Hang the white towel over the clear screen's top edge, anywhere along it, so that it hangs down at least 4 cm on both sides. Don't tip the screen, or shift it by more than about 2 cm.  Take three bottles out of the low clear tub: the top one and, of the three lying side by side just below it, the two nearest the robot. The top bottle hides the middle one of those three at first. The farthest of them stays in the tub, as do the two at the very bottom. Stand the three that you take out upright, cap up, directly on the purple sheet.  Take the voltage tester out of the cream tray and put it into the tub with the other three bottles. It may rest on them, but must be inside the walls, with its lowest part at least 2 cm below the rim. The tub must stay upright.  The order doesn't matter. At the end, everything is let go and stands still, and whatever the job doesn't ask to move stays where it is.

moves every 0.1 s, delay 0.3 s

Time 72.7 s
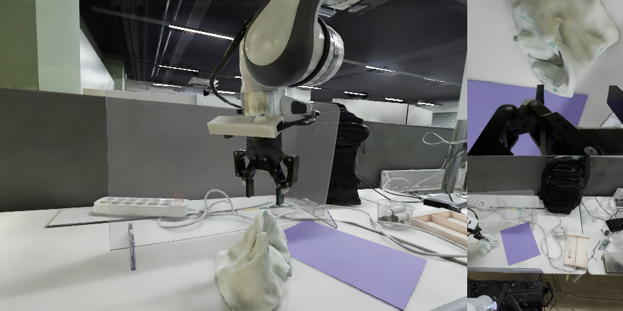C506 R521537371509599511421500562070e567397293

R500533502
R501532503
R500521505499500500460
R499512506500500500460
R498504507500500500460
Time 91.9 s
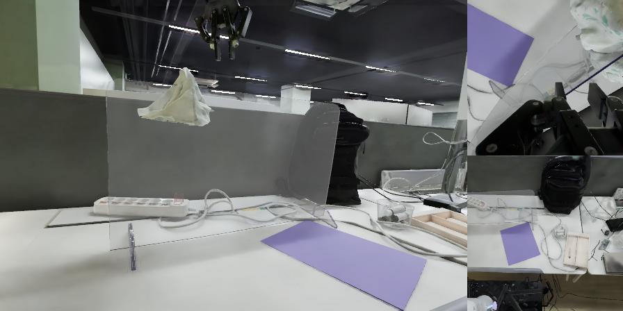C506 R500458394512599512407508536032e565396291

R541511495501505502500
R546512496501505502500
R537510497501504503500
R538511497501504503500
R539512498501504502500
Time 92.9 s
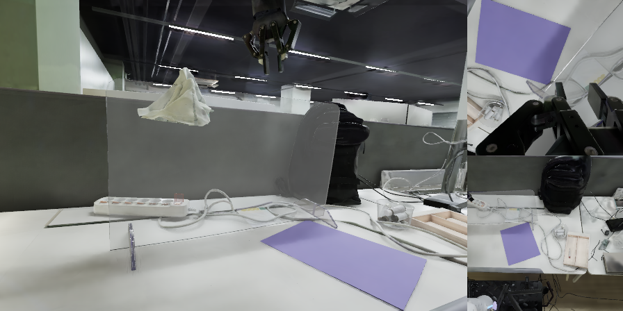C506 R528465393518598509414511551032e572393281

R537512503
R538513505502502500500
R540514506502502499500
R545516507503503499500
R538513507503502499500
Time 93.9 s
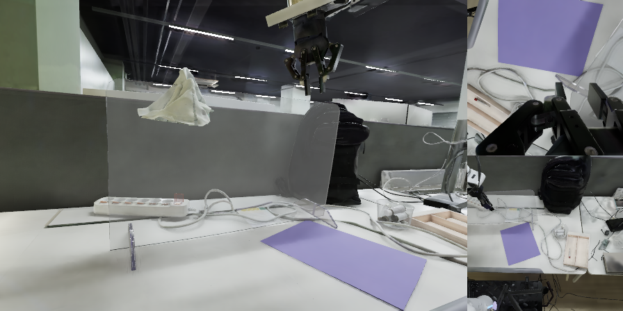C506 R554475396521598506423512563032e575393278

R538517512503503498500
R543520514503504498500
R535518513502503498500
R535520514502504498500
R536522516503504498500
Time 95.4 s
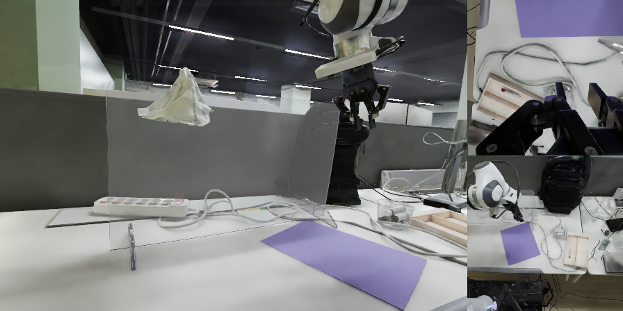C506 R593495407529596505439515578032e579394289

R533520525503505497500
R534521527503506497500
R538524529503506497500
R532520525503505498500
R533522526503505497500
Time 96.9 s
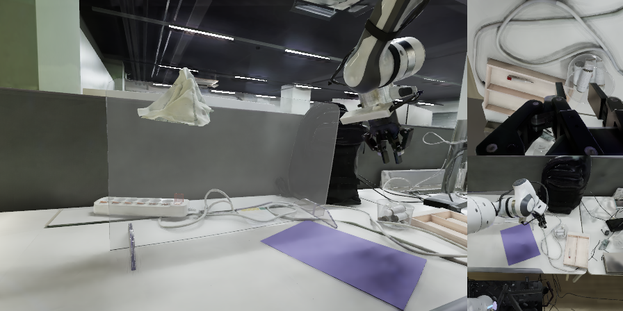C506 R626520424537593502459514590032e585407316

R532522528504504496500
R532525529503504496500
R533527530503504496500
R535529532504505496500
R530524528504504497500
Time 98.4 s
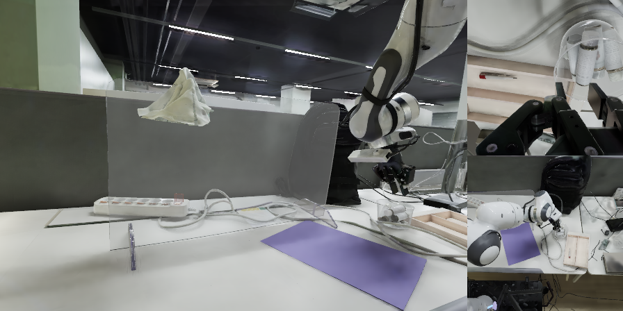C506 R645545440543590500473513596032e590430338

R506510511
R506511511
R506509511
R506507510
R506504509
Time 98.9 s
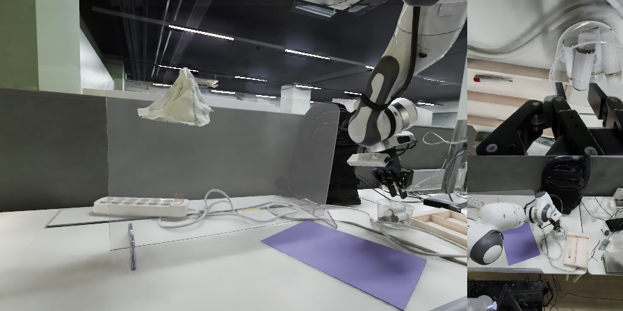C506 R645548442543590500473513596032e590432340

R506502508
R506501508
R505501507
R504501506
R502502504
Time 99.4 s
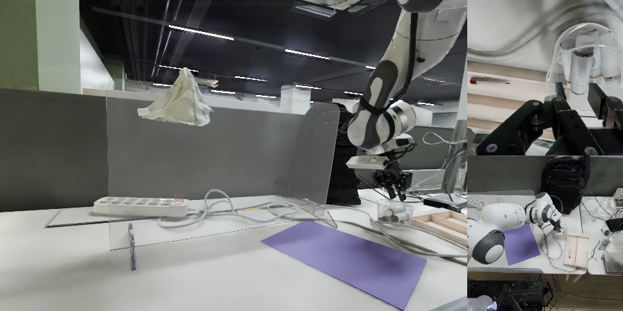C506 R646549443544590501473512596032e590434341

R501502502
hold
hold
hold
hold
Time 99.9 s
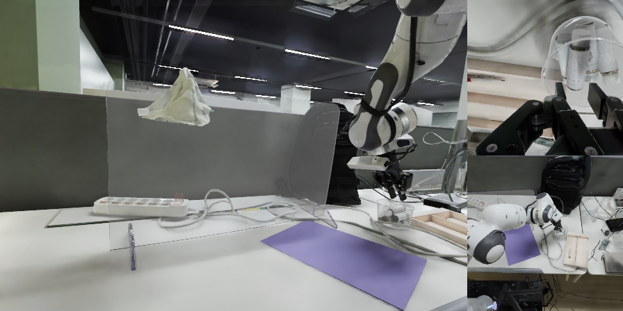C506 R647550444544590502473511596032e591435341

hold
R497506500
R495513500500498500500
R493519500
R493523500499497500500
R494522500
R495520500
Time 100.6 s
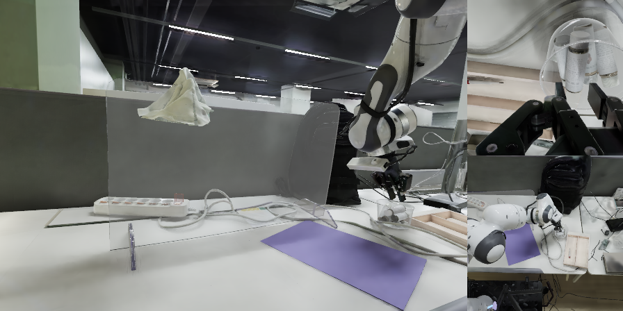C506 R647552444543590503473510596032e591436342

R497514501
R498511502
R499508502
R499506502
R499504502
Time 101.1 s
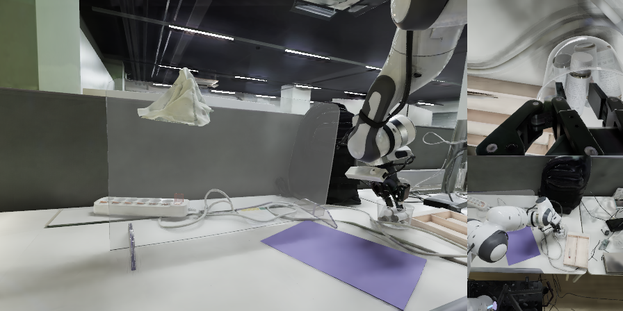C506 R645559444543590503471511595032e591440343

R499502501
hold
hold
R499500501501500499468
R499500501501500499468
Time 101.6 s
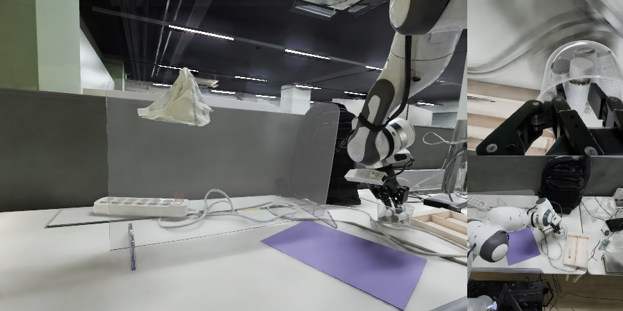C506 R645561444543590503471511595032e591441344

R500500500500500499471
R500500499500501499477
R500500499500501499478
R500500499500500500478
hold
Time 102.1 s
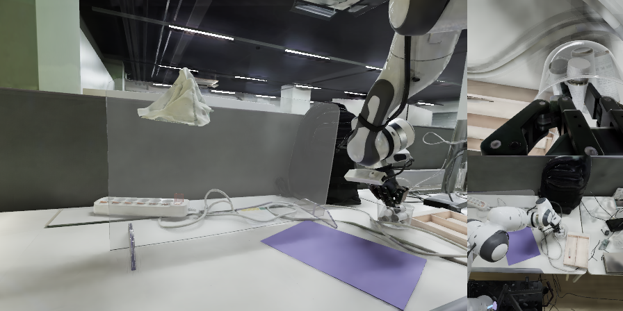C506 R645561445543590503471510595022e591441344

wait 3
R500490499
R500480498
R499462496
R498444493
R497433485
R495429477497500500490
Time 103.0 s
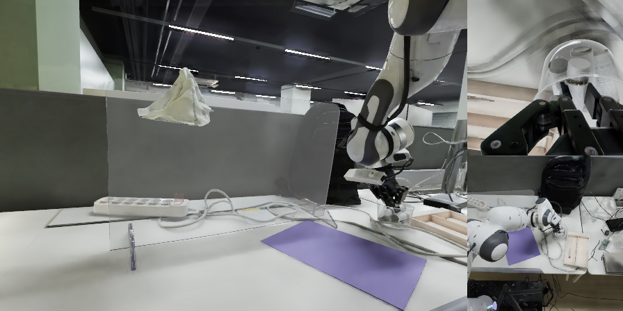C506 R645557446543590505471509595022e590438343

R493439473496499500490
R492452472495499501490
R493470474495498501490
R495484478495498501490
R497493482496498501490
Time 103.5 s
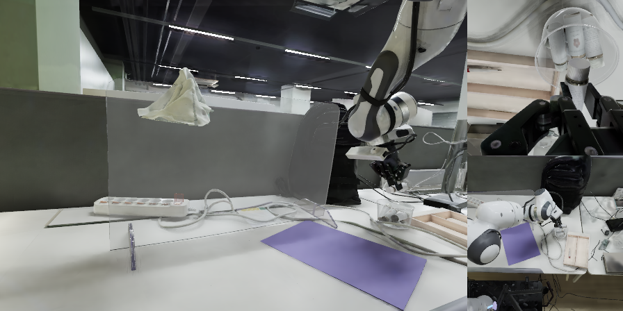C506 R645538445544590506472507596022e589429338

R498496484496498500490
R498495487496498500490
R498493489497498500490
R498492490497499500490
R499493492
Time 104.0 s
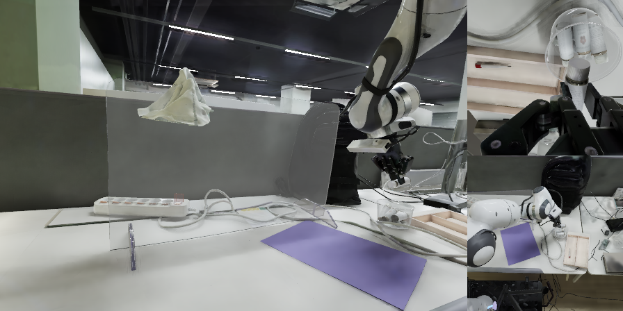C506 R644536442544590505472508596022e588425335

R499496495
R499499498
hold
R500503501
R501502502
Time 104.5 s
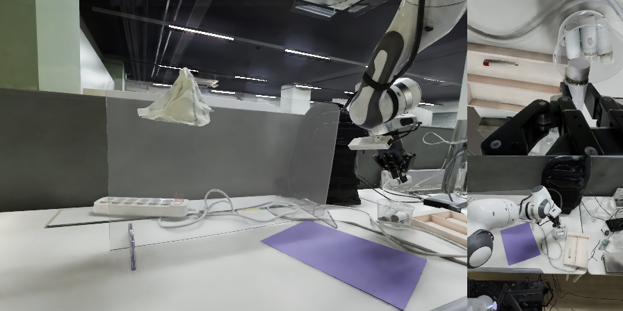C506 R644533439544590503471511595022e588423334

R501502502
R501501503
R501501503
R501501503
R501501503
R501501503
R500501503
R500501503
R500501503
R500501503
R500501502
R500501502
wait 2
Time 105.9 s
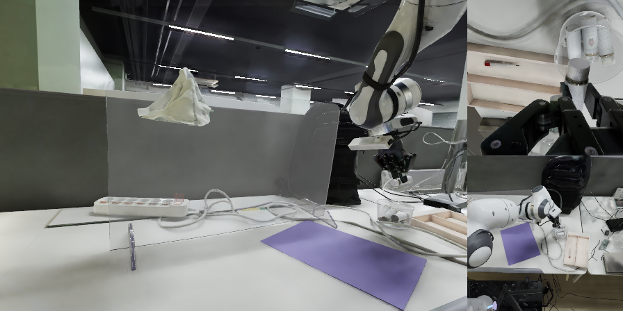C506 R644534440544590503471511595022e588423334

hold
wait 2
R495498492497499503490
R489496485493497505490
R480493474488495509490
R472488466484493513490
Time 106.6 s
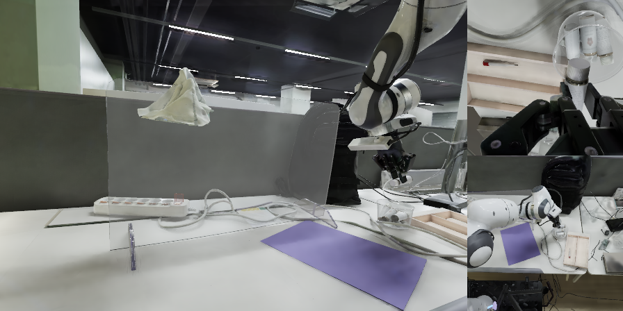C506 R644534440544590503471511595022e588423334

R476487471487494511490
R475484468486493512490
R474485464485492514490
R478489469487493512490
R477489467487493513490
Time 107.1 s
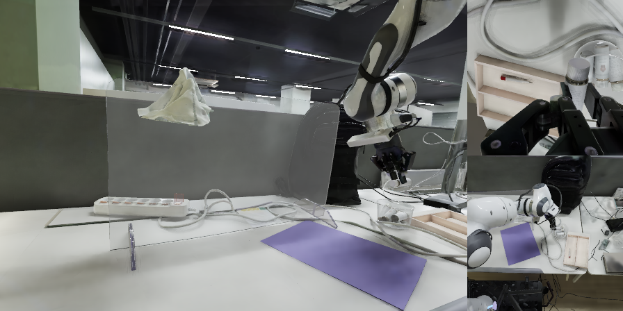C506 R636532430533594487464525590022e588421332

R475489464485492514490
R478490469488493513490
R477490468488493514490
R475491465486493515490
R479492470489494513490
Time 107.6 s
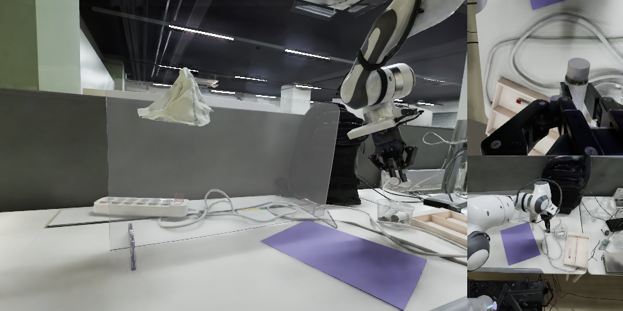C506 R627531418520594472453534581022e589419330

R478493468488494514490
R476494465487493515490
R480494470489495513490
R478496468489494514490
R476498466488494516490
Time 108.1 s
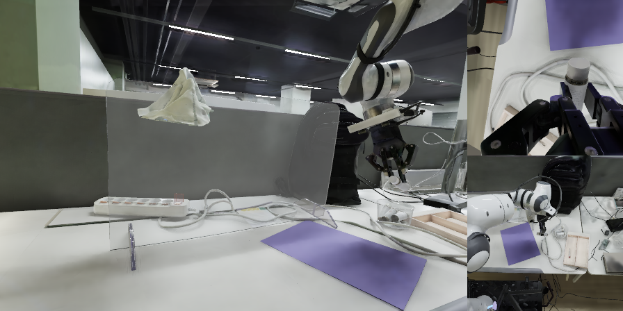C506 R618530407508590457441539571022e589418329

R481498471490495514490
R480502468489495515490
R478506465488495517490
R482506470490496514490
R480509468489496515490
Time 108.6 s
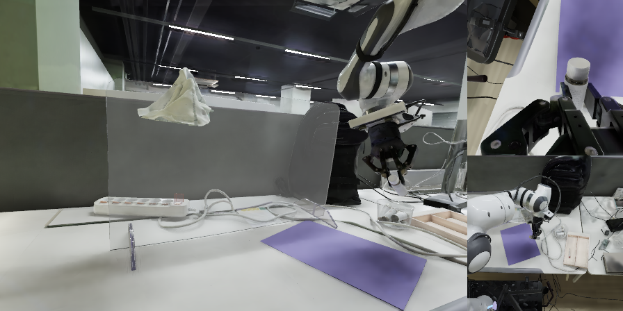C506 R610529397497584446431538562022e590419329

R478510464488496517490
R481508469490497514490
R480510467490497515490
R478511465489497517490
R482509470491497515490
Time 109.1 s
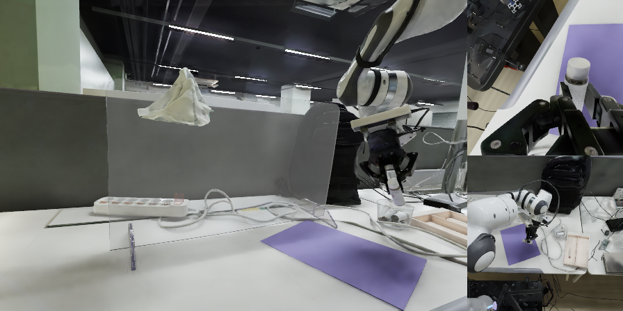C506 R602532387485573433421532552022e592421332

R481512468490497516490
R479514465489497518490
R483511470491498515490
R481515468490499516490
R480516466489499518490
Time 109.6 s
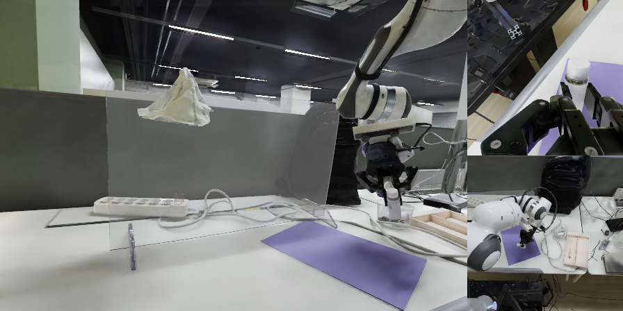C506 R594537376476560424413522545022e594426335

R483512471491499515490
R482516470490499516490
R480518468489500518490
R483514473491500515490
R487522478493500512490
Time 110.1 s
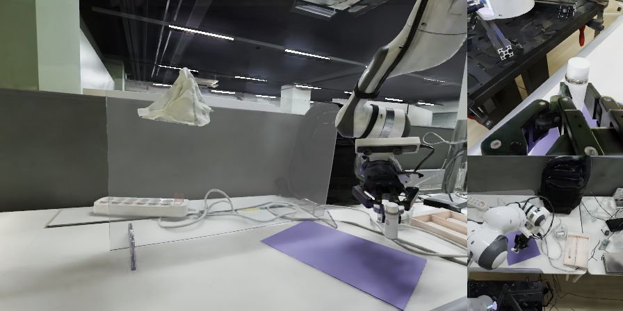C506 R586544365467542416409508540022e597433339

R491525483494500509490
R493523488496501507490
R496523494497501505490
R498521498499501503490
R500518501
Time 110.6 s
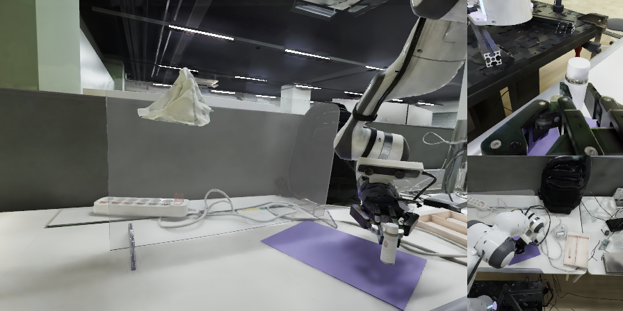C506 R581553358463529412408499538022e598441343

R500516503
R501512503
R501511503
R501511502
R501510502
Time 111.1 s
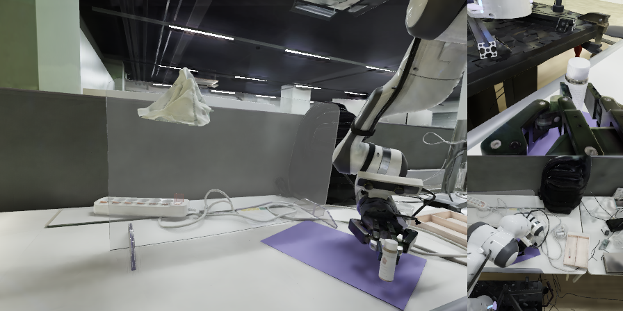C506 R580558357462527411408497539022e599447345

R501511501
R501513501
R501512501
R501510501
R501507501
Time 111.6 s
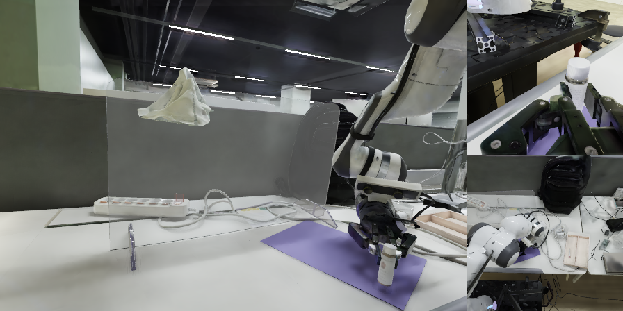C506 R580560357462527411408497539022e599449345

R502505502
R502504502
R502503501
R502502500
R502501498
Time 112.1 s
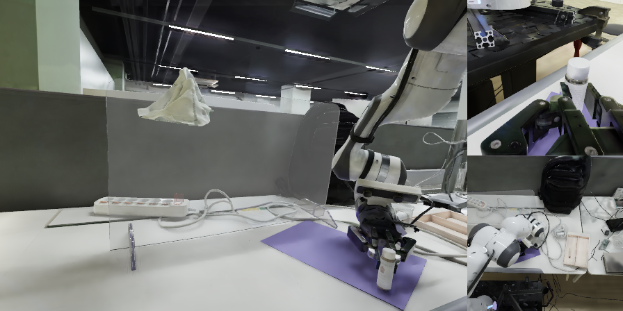C506 R580562358462527412408497539022e600450346

R502500497
R501500497
R501500497
R500500497
R500500497
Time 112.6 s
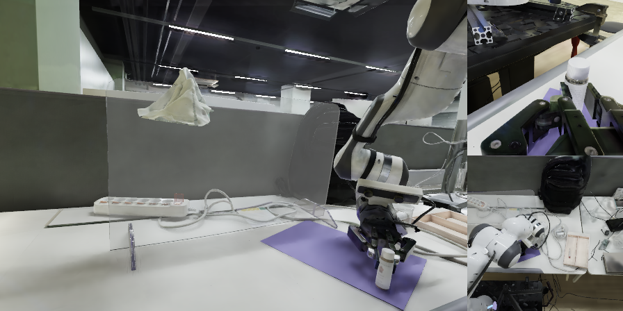C506 R581563358461528413408496540022e601450346

R500500498
hold
hold
hold
R500500499500500499524
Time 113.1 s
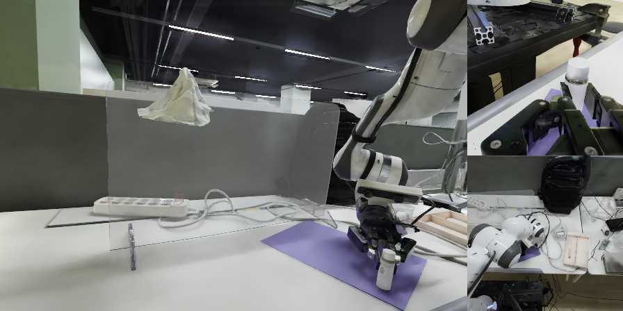C506 R581563358461528412408497539022e601450346

R500500499500500500524
R500500500500500500524
R500499500500500500516
R500498501500500500506
R500498501
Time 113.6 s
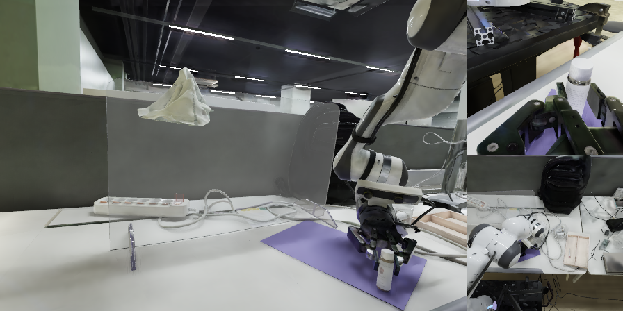C506 R581563357462528412408497539043e601450345

R500498501
R500498501
R500498501
R500499501
R500499501
hold
R501487503
R502475505
R505454510501500501478
R507436513502499502478
R512439517507497506482
R516448519513495511492
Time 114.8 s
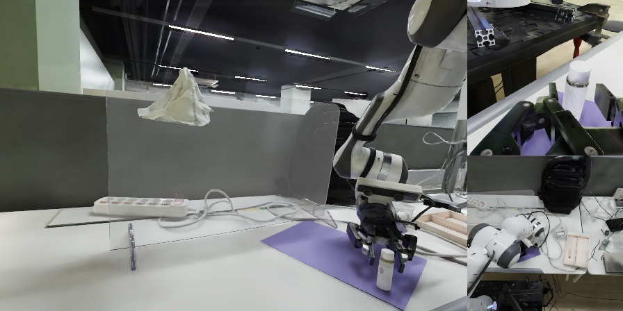C506 R582557360462529412408497539038e600446344

R518462518517493516500
R520471516518491518500
R521478514518489519500
R521482516519489518500
R522486519521488518500
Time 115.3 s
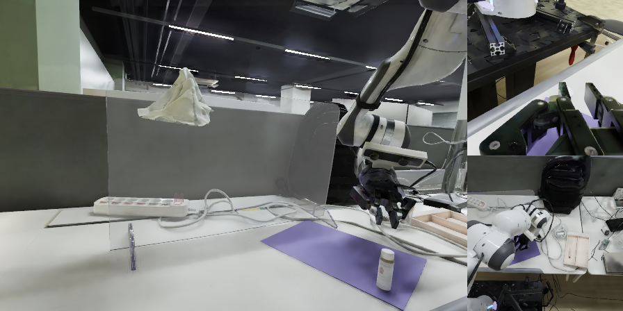C506 R587541368464540416407483532025e600436339

R522487522521487518500
R523488523522486517500
R523488525522486517500
R524490527521485516500
R525491528521484516500
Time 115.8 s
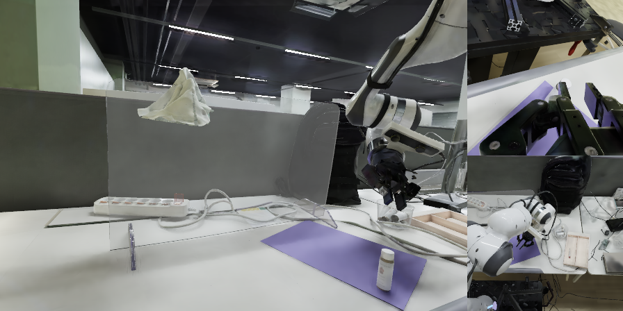C506 R595534376466554423410458510025e603429334

R525493529521483515500
R525494529521483515500
R526495530521482514500
R526496530521482514500
R527497531520481513500
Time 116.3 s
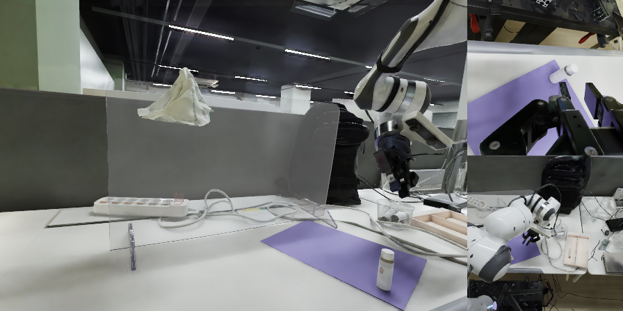C506 R603530384469566431418446485025e605425331

R527499530520480513500
R527500531520480512500
R526501531520479511500
R527502531519479511500
R527502531519478510500
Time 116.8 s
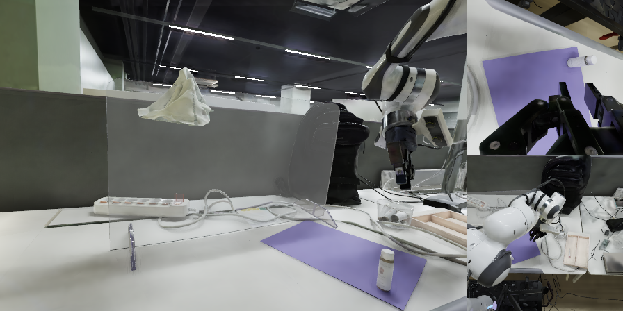C506 R613528395473579444433443452025e607424329

R527503531519477509500
R527505532519477509500
R527506531518477508500
R527507531518476508500
R527509532518476507500
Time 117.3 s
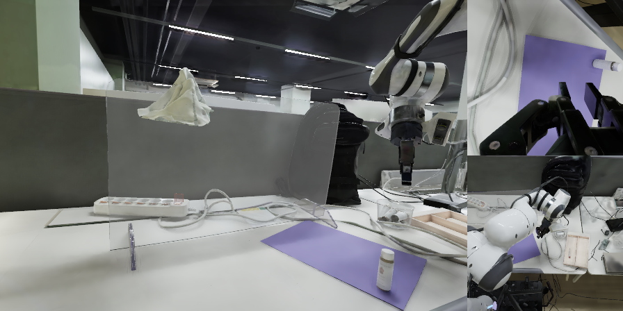C506 R622528405478587456451451428025e609423327

R527511533518475506500
R527513533517475506500
R526515533517475505500
R527516533517475504500
R527517534517475504500
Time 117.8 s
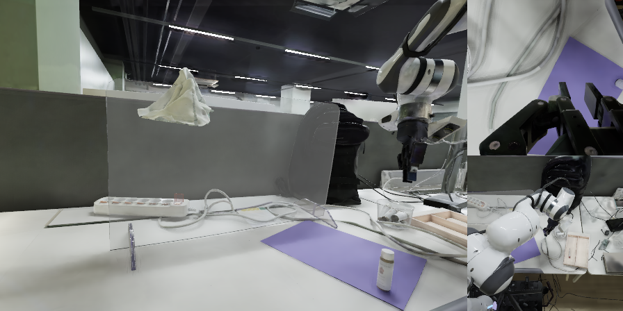C506 R631529414483594471476467409025e612424326

R527517533516474503500
R527517533516474502500
R527518533516474501500
R527518533515474501500
R527520533515474500500
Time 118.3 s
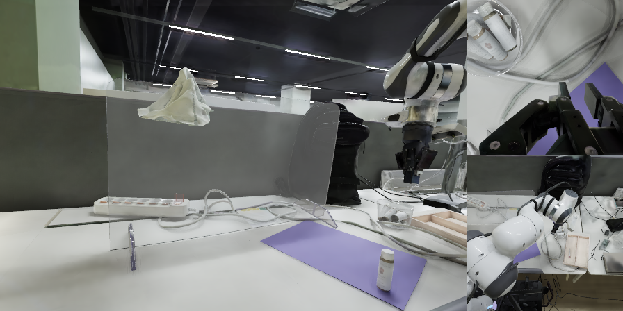C506 R640532424489598486505486401025e615426326

R527521534515474500500
R521528532513478500500
R516533528510483500500
R511534525508487501500
R508532522506489501500
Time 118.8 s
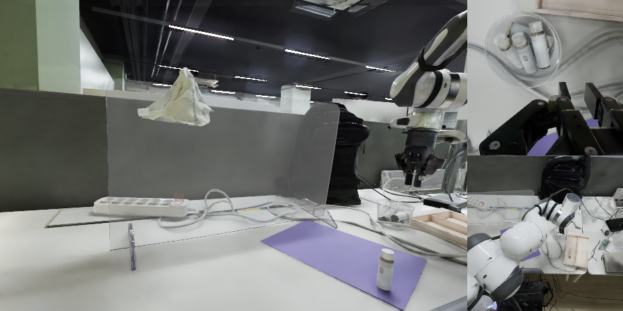C506 R649537434493600501533503406025e619429326

R507527519505491501500
R506523516504493501500
R505520514503495501500
R504518513502496501500
R503518512502496501500
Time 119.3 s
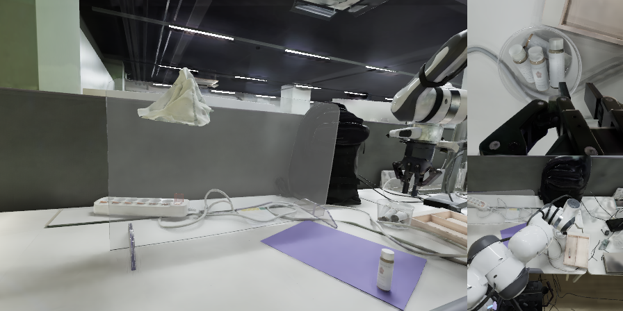C506 R651545439494600506543508410025e622435329

R503518512502497501500
R503519512502497501500
R503517511502497501500
R503515510501497501500
R503512509501497501500
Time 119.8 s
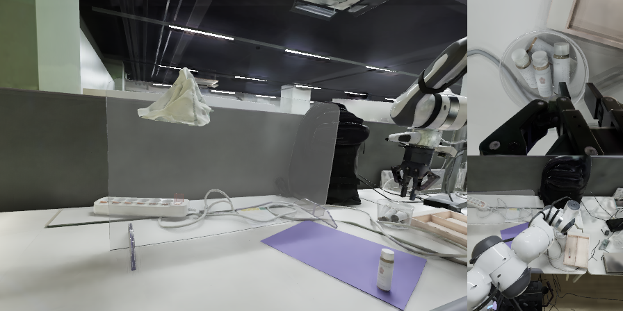C506 R651549440493600507543509410025e623438330

R503510508501497500500
R503510507501496500500
R503509507501496500500
R503509506
R503507504
